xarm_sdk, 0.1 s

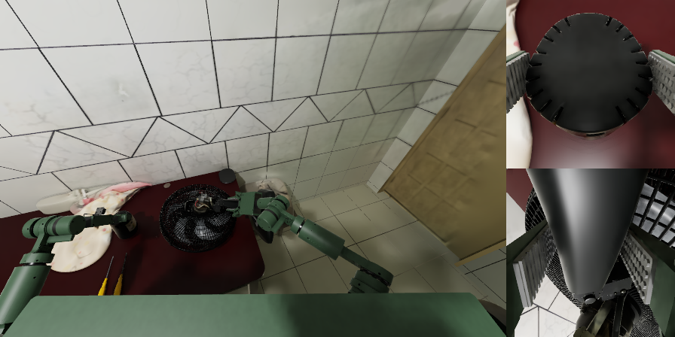R 618 113 138, 45 62 -64, -86 10 -51, 46. L 558 636 116, 58 7 -81, 12 -99 0, 80. Base. Camera 110 0 846, 74 0 -68, -1 -100 0
right.set_servo_cartesian([617.9, 113.3, 137.8, -141.8, 35.0, -72.3])
right.set_gripper_position(464)
left.set_servo_cartesian([557.6, 636.5, 116.1, -179.8, -35.8, 6.7])
left.set_gripper_position(797)
base.move(0.0, 0.0, 0.0)

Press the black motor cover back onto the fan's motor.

right.set_servo_cartesian([617.9, 113.3, 137.8, -141.9, 35.0, -72.3])
right.set_gripper_position(19)
left.set_servo_cartesian([558.3, 636.6, 117.9, -179.8, -35.9, 6.8])
left.set_gripper_position(603)
base.move(0.0, 0.1, 0.0)
